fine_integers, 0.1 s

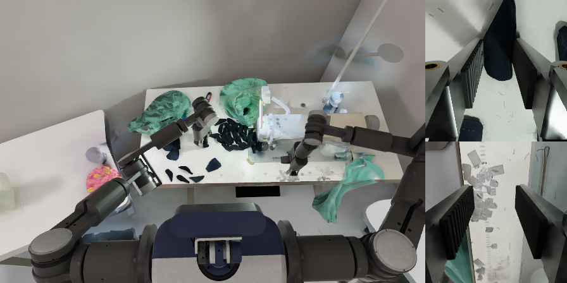R 379 -309 91, 10 -1 -99, 99 -1 10, 35. L 537 52 17, 0 0 -100, 75 -66 0, 25. Camera -44 3 1221, 44 0 -90, -2 -100 -2
37883,-30938,9084,21816,21483,1042,3534,53731,5159,1652,-28626,-12859,32,2457

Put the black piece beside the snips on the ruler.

37896,-30939,9094,21811,21486,1045,3652,53832,5058,3078,-28634,-12903,13,2128
